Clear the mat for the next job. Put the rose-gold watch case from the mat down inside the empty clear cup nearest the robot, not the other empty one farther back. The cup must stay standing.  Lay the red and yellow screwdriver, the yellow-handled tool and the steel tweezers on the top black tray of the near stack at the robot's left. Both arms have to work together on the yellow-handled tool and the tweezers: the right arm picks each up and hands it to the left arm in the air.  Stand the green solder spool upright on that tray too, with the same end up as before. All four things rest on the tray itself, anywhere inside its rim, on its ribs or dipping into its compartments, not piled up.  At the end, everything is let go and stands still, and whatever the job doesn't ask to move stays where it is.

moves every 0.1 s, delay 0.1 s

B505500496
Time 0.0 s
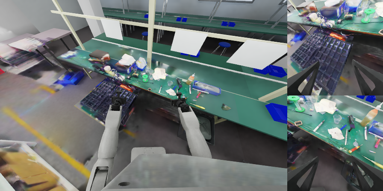C556 R587683367507563577599484503089e583649217 L439676371488559580598518502089e451649220 E500555

L500498502 B510500495
L500498502 B515500493
L500498502 B519500493
B520500493
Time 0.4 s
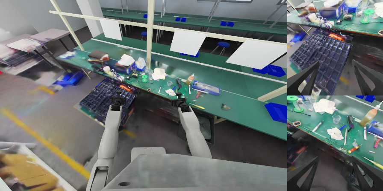C556 R585684362507563577599484504089e582651212 L437678364488559580598518502089e450651213 E500555

B520501492
B520501493
B520501493
B520501492
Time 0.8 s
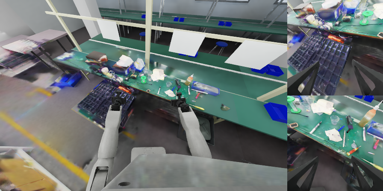C555 R587681363507563577599484504089e584647212 L439674366488559580598518502089e452647214 E500555

B520501493
B520501493
B520501493
B520501493
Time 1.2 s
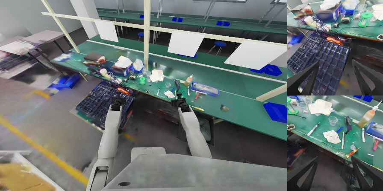C556 R587686360508563577599484503089e583652209 L439679364488559580598518501089e450652212 E500555

B520501493
B520500493
B520500492
B520500492
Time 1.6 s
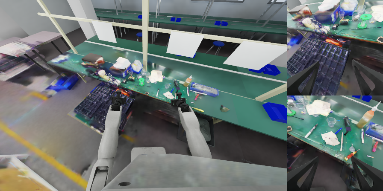C556 R588687364507563577599484504089e584653213 L440680367488559580598518502089e452653215 E500555

B520500492
B520500493
B520500493
B520500493
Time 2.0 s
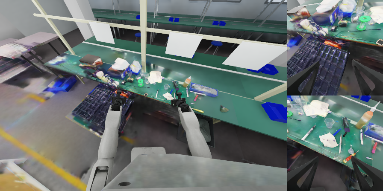C556 R586686359508563577599484503089e582652209 L439679364488559580598518501089e450652212 E500555

B520500493
B520500493
B520500493
B520500492
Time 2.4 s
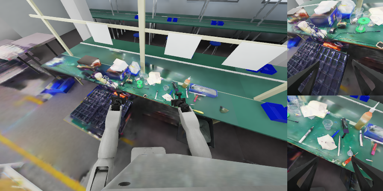C556 R584683362507563577599484504089e581649211 L436676365488559580598518502089e448649213 E500555

B520500492
B520500493
B520500493
B520500493
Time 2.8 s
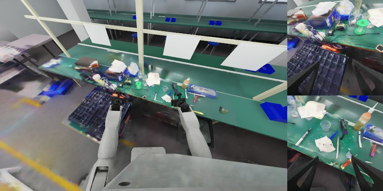C556 R588684357507563577599484504089e585650206 L440677360488559580598518502089e452650208 E500555

B520499493
B520499493
B520499493
B520500493
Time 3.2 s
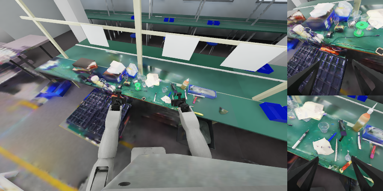C556 R588682359508563577599484503089e583648208 L440675363488559580598518501089e451648211 E500555

B520500493
B520500492
B520500492
B520500492
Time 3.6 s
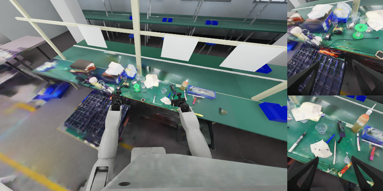C556 R587685362508563577599484503089e583651212 L440678366488559580598518501089e451651214 E500555

B520500493
B520500493
B520500493
B520500493
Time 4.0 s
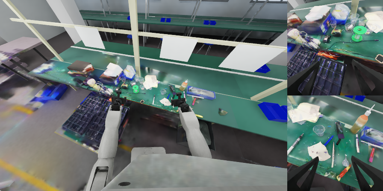C556 R585685361508563577599484502089e579651210 L437678366489559580598518501089e447651214 E500555

B520500493
B520500493
B520500493
B520499492
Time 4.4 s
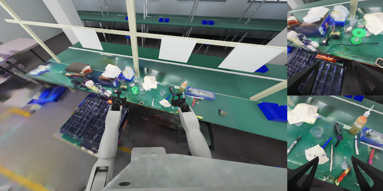C556 R582685363506563577599484505089e581651212 L434678364487559580598518503089e448651212 E500555

B520499492
B521499493
B521500493
B521500493
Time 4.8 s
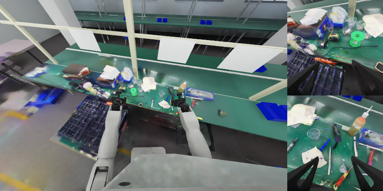C556 R584685361508563577599484503089e579651210 L437678365489559580598518501089e447651213 E500555

B520500493
B520500493
B520500492
B520500492
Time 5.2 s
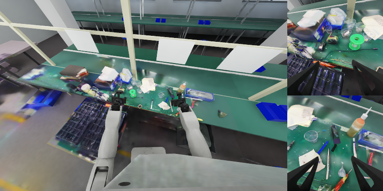C556 R585684362507563577599484503089e582650212 L438677366488559580598518502089e449650214 E500555

B520500492
B520500493
B520500493
B520500493
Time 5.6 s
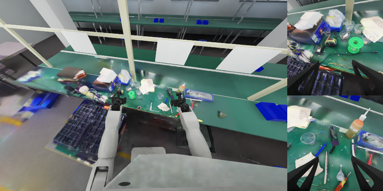C556 R587685362507563577599484503089e583651211 L439678366488559580598518502089e451651214 E500555

B520500493
B520500493
B520500493
B520500492
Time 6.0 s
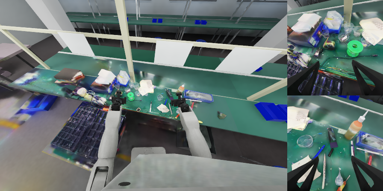C556 R589686364507563577599484503089e585652213 L441679368488559580598518501089e452652216 E500555

B520500493
B520500493
B520500493
B520500493
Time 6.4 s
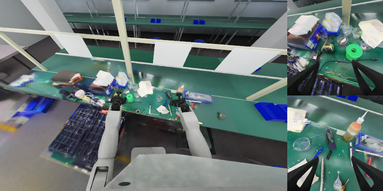C556 R586684357508563577599484503089e582650206 L438677361488559580598518501089e450650209 E500555

B520500492
B515500495
B511500497
B506499499
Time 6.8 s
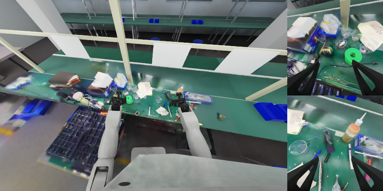C556 R589685362508563577599484503089e585652211 L441678366488559580598518501089e453652214 E500555

hold
hold
hold
hold
R505501495496500502460 L510502496496500498460
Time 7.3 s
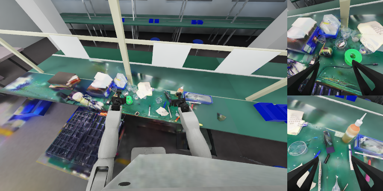C556 R589685362508563577599484503089e585652211 L441678366488559580598518501089e453652214 E500555

R509502491492500504460 L520503492493500496460
R519502484486500508471 L538503487487501492473
R527502478481500510491 L555504483483501489493
R536504471476500511500 L561509476482501487500
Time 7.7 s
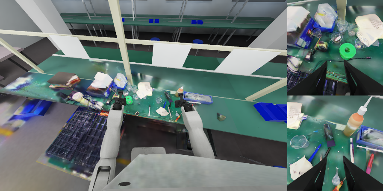C556 R593689354499577563600497505044e592650212 L452682360494573568600510499046e454651215 E500555

R528497484484499507500e633445516 L541498489488501491500
R534503472475498511500e656426526 L541502481481502491500e383471537
R548509458467497514500e672401534 L546507472473501491500e390468551
R561513445459495517500e683375543 L573512462465503486500e410467562
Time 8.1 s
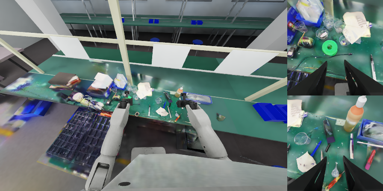C555 R591687355491581558600505509044e609643216 L462681360501578563600499500046e446648219 E500555

R576513435463483511500e688352540 L593518451460505484500e428468566
R589514425468472506500e684329537 L603522442457507485500e452464565
R602515414472462502500e678317531 L609523436462512491500e466467560
R616517404477454498500e669312524 L612524434469517497500e478473556
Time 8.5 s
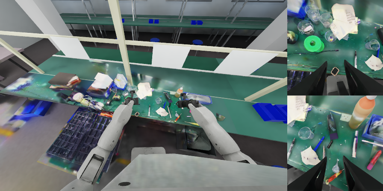C557 R590690351481585550597509521044e629636220 L483684352514586548599485498046e436647226 E500555

R632522395481446495500e658314517 L614524435476521502500e492481551
R646525384484439492500e646316509 L607521441485523505500e505486545
R660527375487432490500e633320500 L593513455494522506500e516491538
R662525379487437490500e618334495 L554503480499513504500e509491529
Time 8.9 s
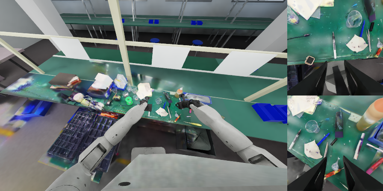C557 R589692349472585545591509540044e645623226 L520695331520595525596486475046e434644238 E500555

R662523383487444490500e603349488 L518493502501503500500
R672523376490437488500e591357481 L518494504503504502500
R665521382490443488500e577374476 L516501499503504503500e499490521
R665521380493437487500e565387472 L543505483500509501500e509490526
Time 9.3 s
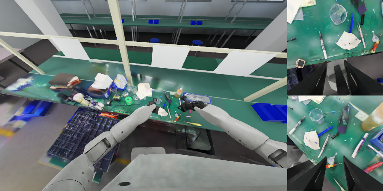C557 R596695342464586538580507560044e658607229 L530695330519595526594489468046e439643246 E500555

R662521380496432486500e554402470 L554502484502513502500
R650523385497433486500e542420471 L558500489504514504500
R633524393498435486500e530439474 L569500483503515502500e541493527
R604528410497450488500e517462480 L572505477502515502500e543488529
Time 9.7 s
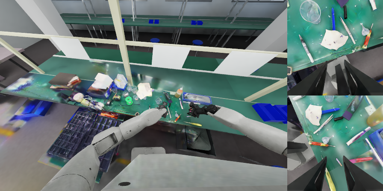C557 R623699326458587525546497589044e668591226 L553697321521595523586493450046e448641255 E500555

R570532430494468491500e507484487 L566504483503514503500
R532528460495487496500 L561501492503513502500
R497518490 L561505489503515502500
R485512503 L547512491502510502500e539481525
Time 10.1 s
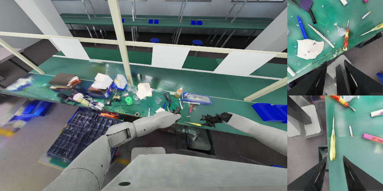C557 R642710307461592508519500598044e671587223 L577702315522595521574498433046e464637264 E500555

R491510504 L534515497501504501500e531481522
R497506503 L518511508
R499501502 L506510516
R500498502 L504512508e508489511
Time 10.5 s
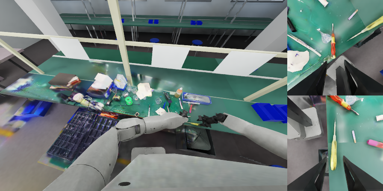C557 R638713308459591508519500598044e669590223 L586709315522595521572499430046e475633270 E500555

R501498501 L504514504e508489511
R501498501 L505505503
R501498501 L505495506
R501498501 L502496503
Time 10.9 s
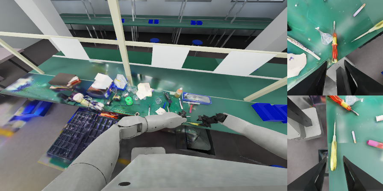C557 R638713308459591508519500598044e669591223 L587714315521596520572499430046e476631272 E500555

L501497501
L501497501
L501497501
L501498501
L501498500
L501498500
L501498500
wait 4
R494503499500502500500 L502505503
R488507498500504500500 L505511505
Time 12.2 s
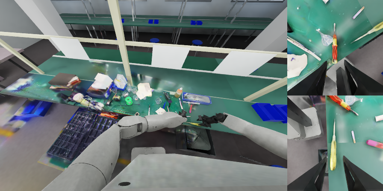C557 R638713309460591509520499598044e669591224 L587714315521596520572499431046e478631272 E500555

R486511498499503500500 L506515506
R484513497 L505514504
R487510498 L503509502
R492509498 L503506502
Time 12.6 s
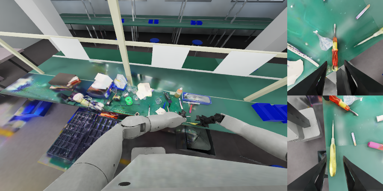C557 R634717308460591510522499598044e667594224 L589720317521596521572499431046e482630272 E500555

R494508499 L502506502
R496508500 L502506501
R496506500 L501504500
R494506501 L501502500
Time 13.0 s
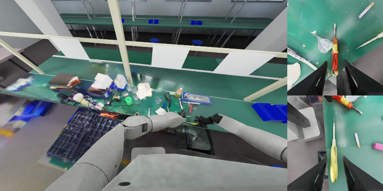C557 R634720308460591510522499597044e666596224 L590722318521596521572499431046e484630272 E500555

R494506501
R495506501
R495504500
R496502500500500501463 L500499499500501500460
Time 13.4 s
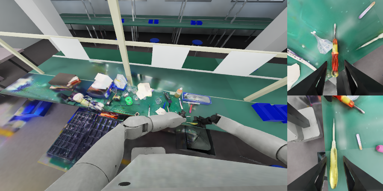C557 R632722309460591510522500597044e665598225 L590722318521596521572499431046e484630272 E500555

R498500500500500500463 L500499499500501500460
R498499499500500500478 L500499500500500500475
R497499499500500500489 L500498500500500500488
R498499499500500500489 L500498500500500500488
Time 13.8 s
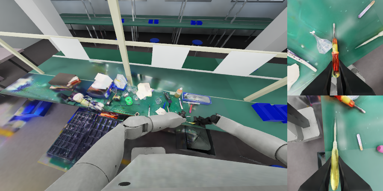C557 R632723309460591510522499597019e665599225 L590723318521596521572499430019e484630272 E500555

R498499499500500500489 L500499500500500500488
R498499500
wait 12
R500495500 L500493500
R500491500 L500489499
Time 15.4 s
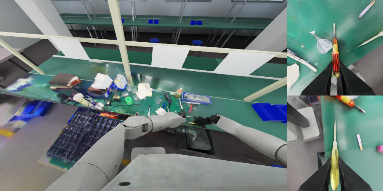C557 R632723309461592510523499597019e665598224 L590723318521595521572500430019e484630272 E500555

R501481500 L500486499
R504474500 L500486499
R505465500 L497481500
R503458501 L498474499
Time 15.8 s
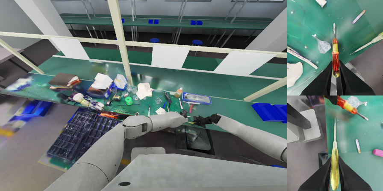C557 R630715308460591509522500598019e667593224 L591716318521595522572500430019e481630273 E500555

R486459504498502504490 L485466495
R474465505496503509490 L471462493
R461473505494504514490 L446475491499498500490
R451477505493505517490 L428489492499496501490e426495508
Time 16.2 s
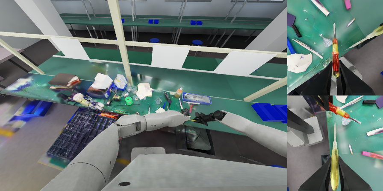C557 R620701309450586507526507596019e670588224 L585701316523595523572499430019e469630274 E500555

R448481507493505517490 L417498488499496501490e418490507
R447483509493505517490 L412499487500497501490e414487503
R447485510494505516490 L408497491500496501490e411485496
R447487510494505516490 L402498491500495501490e408482489
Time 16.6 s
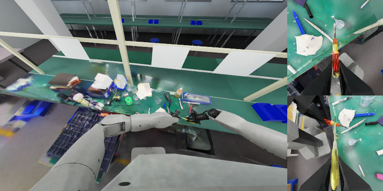C557 R599696311432573503530525592019e666595225 L562701311521595522574499433019e447628273 E500555

R446488508493505517490e481531501 L396504487500495501490e406481481
R446489509493505517490e478534501 L391508483500495501490e404479473
R445493507493506517490 L387511482500484501490e407486457
R446497502492505517490 L383513482501473501490e411490443
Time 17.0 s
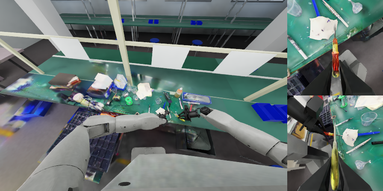C557 R577690315417555503529540587019e659607226 L538702308520595524578499437019e425625268 E500555

R445496504492505517490 L380520477500465501490e417494432
R446495507492505517490 L378524474500459501490e423494426
R446496508493505517490 L378528472499455502490e427476450
R446497508493506517490 L380531471499454502490e435454485
